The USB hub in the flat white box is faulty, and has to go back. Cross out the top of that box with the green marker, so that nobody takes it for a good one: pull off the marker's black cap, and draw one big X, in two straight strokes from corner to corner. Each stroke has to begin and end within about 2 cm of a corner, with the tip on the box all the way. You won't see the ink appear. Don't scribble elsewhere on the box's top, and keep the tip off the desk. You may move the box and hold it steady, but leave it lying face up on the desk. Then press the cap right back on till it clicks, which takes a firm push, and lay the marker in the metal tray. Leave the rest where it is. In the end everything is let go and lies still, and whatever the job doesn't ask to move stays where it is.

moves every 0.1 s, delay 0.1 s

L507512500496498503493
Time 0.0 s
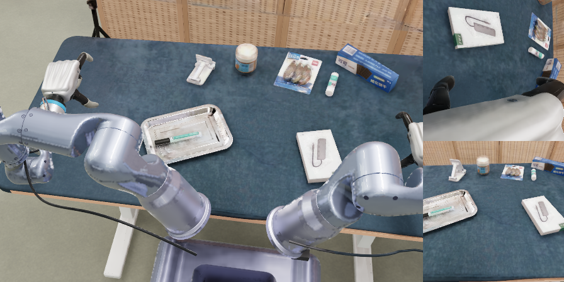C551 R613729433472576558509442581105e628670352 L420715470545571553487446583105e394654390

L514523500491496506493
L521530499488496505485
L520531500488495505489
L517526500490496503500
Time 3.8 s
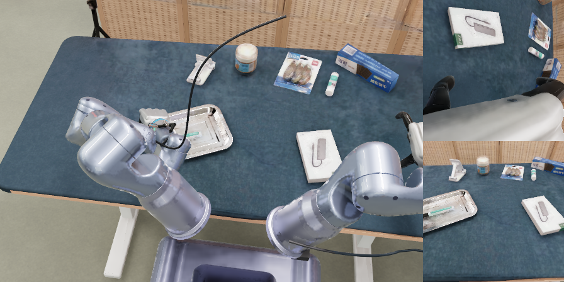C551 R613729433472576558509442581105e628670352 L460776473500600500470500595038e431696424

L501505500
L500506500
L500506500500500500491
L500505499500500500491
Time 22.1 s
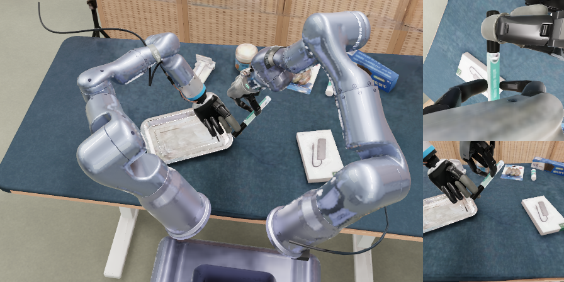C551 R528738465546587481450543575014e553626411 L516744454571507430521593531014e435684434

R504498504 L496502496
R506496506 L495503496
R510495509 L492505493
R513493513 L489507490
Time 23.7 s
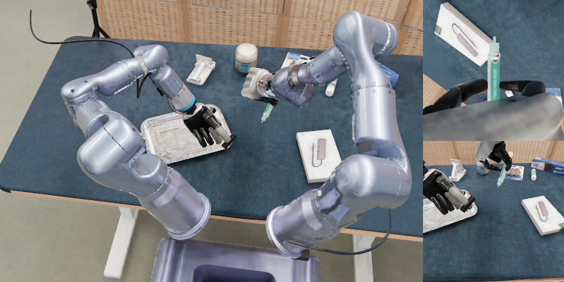C551 R542740476561577517437535570014e570636417 L509747448571507430521593531014e427686428

R516509508511488492490
R517510508511489492490
R518510508511489492490
R518510508511488491490
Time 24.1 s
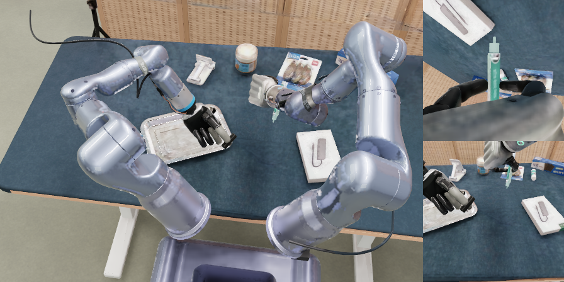C551 R547743480564565540429531563014e577646420 L509747448571507430521593531014e427686428

R518510508511488491490
R518510509511489492490
R518510509512489492490
R518510509512488491490
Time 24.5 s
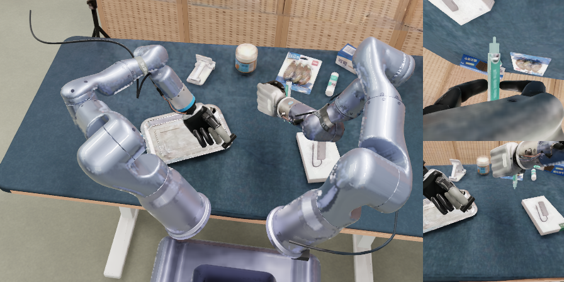C551 R553745483563551559423530556014e583655420 L509747448571507430521593531014e427686428

R517512506510489492490
R515512504509491493490
R511511503507494495490
R507510500505496496490
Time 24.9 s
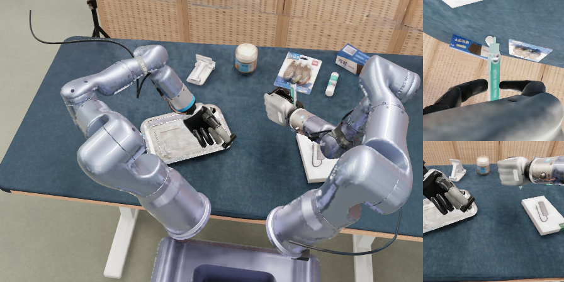C551 R558750486557536574418531548014e588664418 L509747448571507430521593531014e427686428

R504507499504497497490
R504508498503497498490
R504507499503497498490
R504507499502497498490
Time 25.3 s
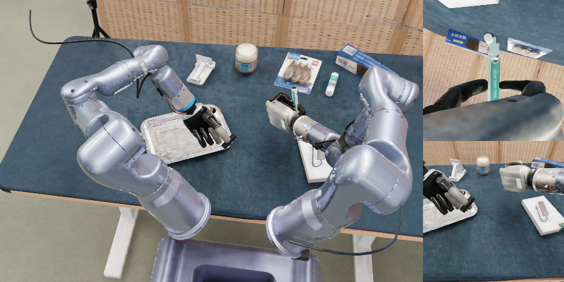C551 R559753485555530578417532546014e589670417 L509747448571507430521593531014e427686428

R503507499502497498490
R503504499
R502502499
hold
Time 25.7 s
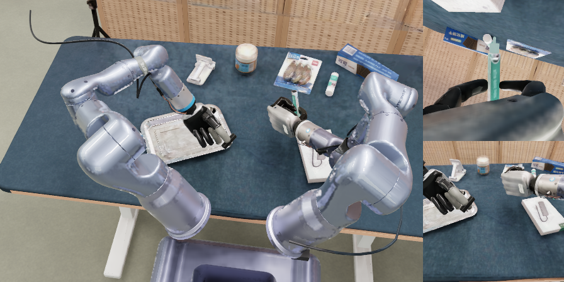C551 R560755485553527581416533544014e590673417 L509747448571507430521593531014e427686428

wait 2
R503507498
R503512497
R503512496
R501509497
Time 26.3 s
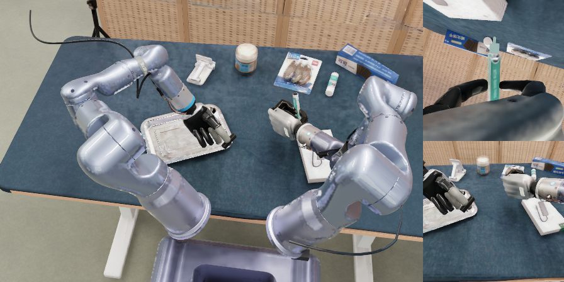C551 R561758484553527581416533544014e590676416 L509747448571507430521593531014e427686428

R502508498
R502508498
R502506498
R501506498
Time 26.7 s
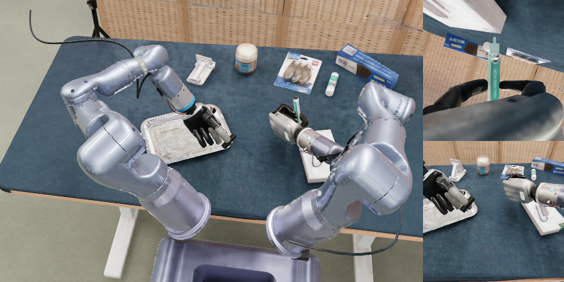C551 R562761483553527581416533544014e590679415 L509747448571507430521593531014e427686428

R501507498
R501506498
R501504498
hold
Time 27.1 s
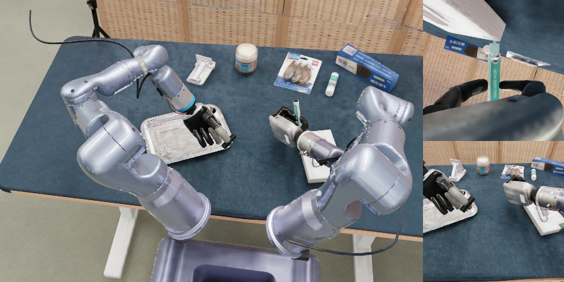C551 R562763483553526581416532544014e590681415 L509747448571507430521593531014e427686428

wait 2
R501502499
R501503499
R501503499
hold
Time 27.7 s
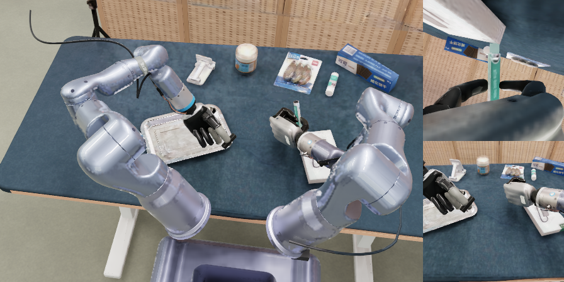C551 R562764483553527581416532544014e590681414 L509747448571507430521593531014e427686428

hold
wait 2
R500502500
R500503499
R500502499
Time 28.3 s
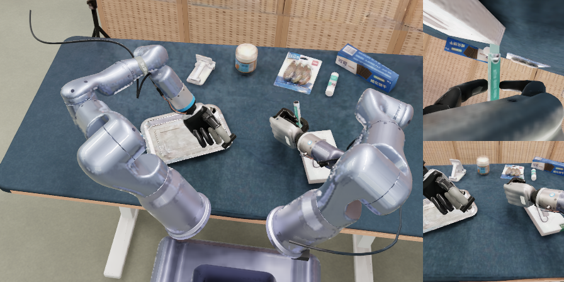C551 R562764483553526581416532544014e590682414 L509747448571507430521593531014e427686428

R500502499
R500502499
R500502499
R500502499
R500502499
R500502499
R500502499
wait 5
R501503498
R501504498
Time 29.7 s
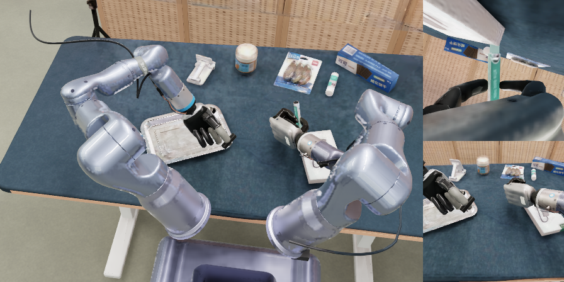C551 R562764483553526581416532544014e590682414 L509747448571507430521593531014e427686428

R501504498
hold
R500493505503501501490
R500493505503501501490
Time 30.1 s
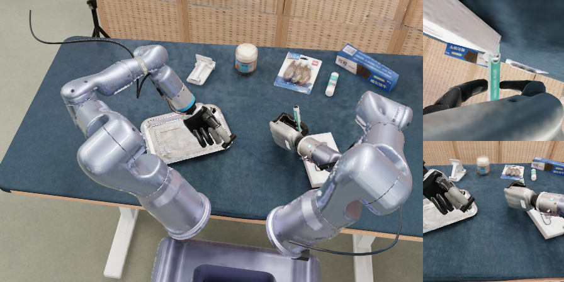C551 R563767481553528580416534543014e590683414 L509747448571507430521593531014e427686428

R500495504
R500497502
R500498501
hold
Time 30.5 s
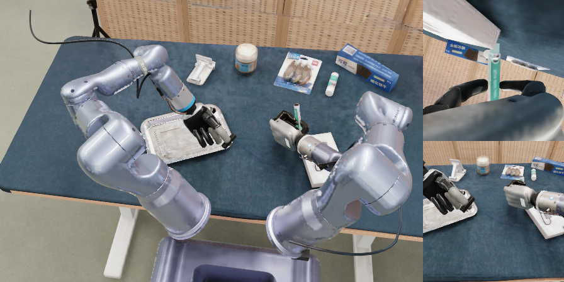C551 R563765482553527581416532544014e590683414 L509747448571507430521593531014e427686428

hold
hold
R498491503
R496482505
R496478506501502499490
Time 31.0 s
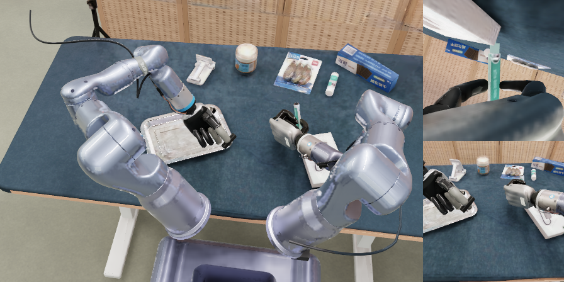C551 R562764482553527580416532545014e589682414 L509747448571507430521593531014e427686428

R497481504501505498490
R497489498502511497490
R498495494504515496490
R495502492501510499490
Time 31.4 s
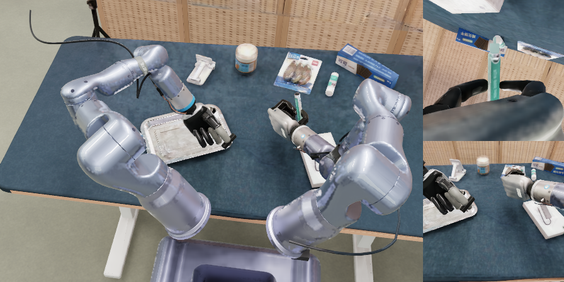C551 R562757483566519573426535558014e586679416 L509747448571507430521593531014e427686428

R495502493501509499490
R499499494504512496490
R496501493503511498490
R496502493502511498490
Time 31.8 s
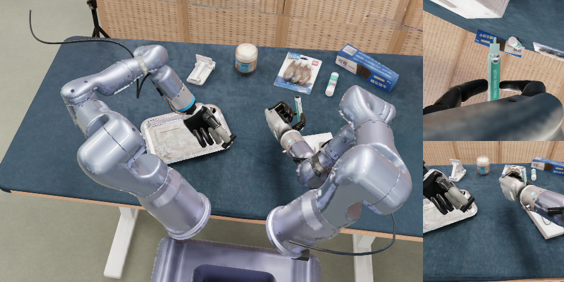C551 R562757481575515564435535568014e581684416 L509747448571507430521593531014e427686428

R498500494503513496490
R497500495502508498490
R496501498
hold
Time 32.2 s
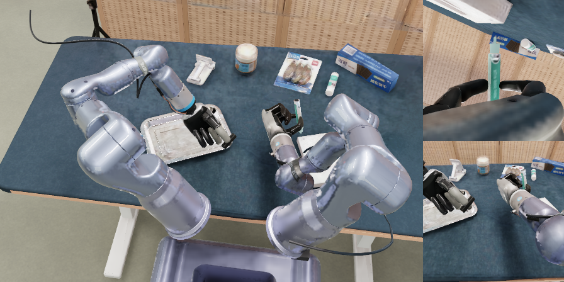C551 R562757479584510554446536577014e574689415 L509747448571507430521593531014e427686428

hold
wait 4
R501503498
R502506495
R503508494
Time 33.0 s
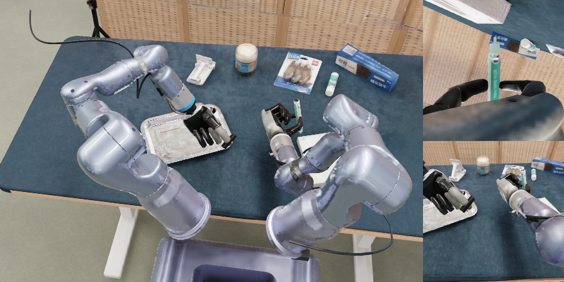C551 R561758478584510554446535577014e574690415 L509747448571507430521593531014e427686428

R503508495
R503506497
R502506498
R501506499
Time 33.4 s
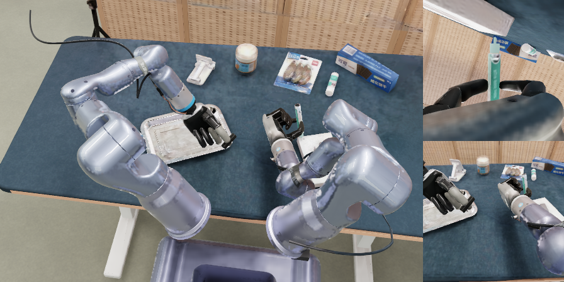C551 R562761477584510554446535577014e574692414 L509747448571507430521593531014e427686428

R500507499
R500506500
R500504499
R500503499
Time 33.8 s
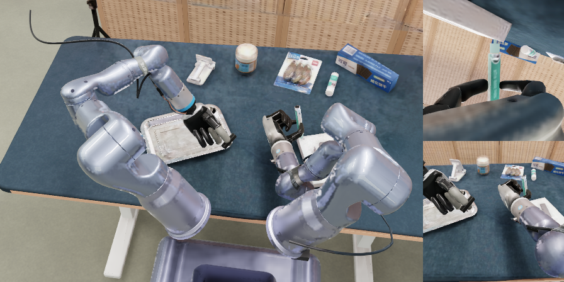C551 R562762477584509554446535577014e574693413 L509747448571507430521593531014e427686428

R500503499
R500503498
R500503498
R500503498
R500503498
R500503499
R500503499
R500502499
R500502499
R500502499
R500502499
R501503498
R501504497
R504504494
R506504491
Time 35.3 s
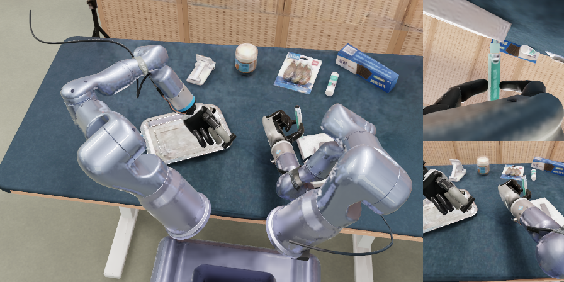C551 R563762477583509555446534577014e574694413 L509747448571507430521593531014e427686428

R510504487
R513504484
R515505482
R516505482
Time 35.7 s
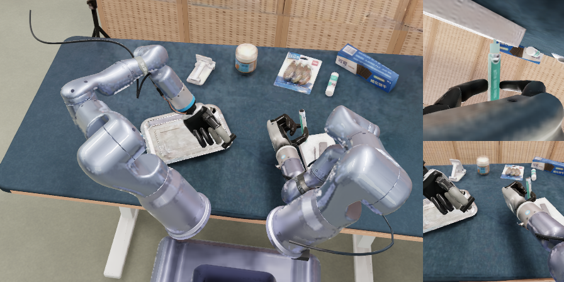C551 R566762472583509555446534577014e577695412 L509747448571507430521593531014e427686428

R516505482e516504494
R515505481e516504493
R516505481
R515505482
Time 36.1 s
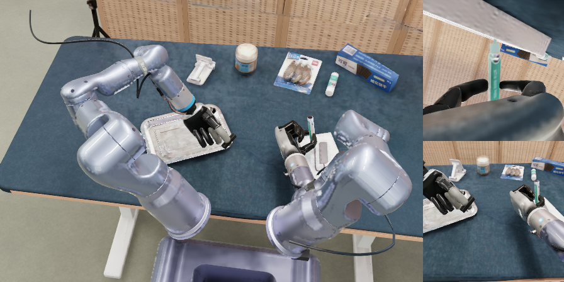C551 R571762465583509555446534577014e582696410 L509747448571507430521593531014e427686428

R516505482
R516505481
R516505481
R515505481
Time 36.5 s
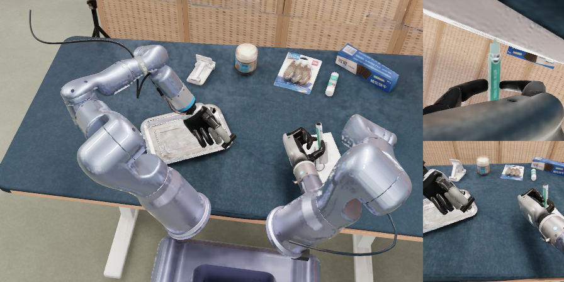C551 R576762460583509555446534577014e585697408 L509747448571507430521593531014e427686428

R514505483
R513505485e513503491
R511505487e513503492
R508505491
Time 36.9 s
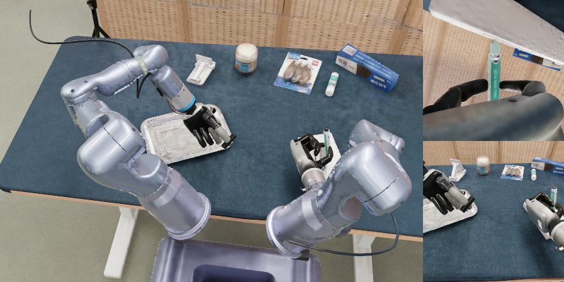C551 R581762454583509555446533577014e589698405 L509747448571507430521593531014e427686428

R506505492
R507505492
R508505491
R508505491
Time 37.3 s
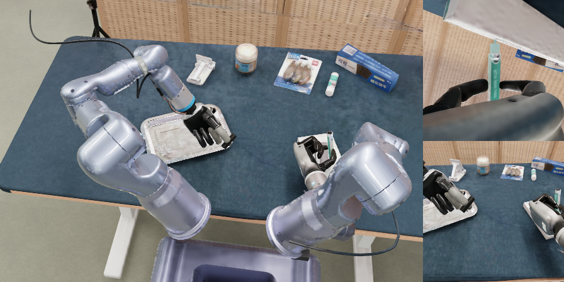C551 R582762453583509555446534577014e590698404 L509747448571507430521593531014e427686428

R508505491
R506505492
R504505495e507501495
R503505496e506501496
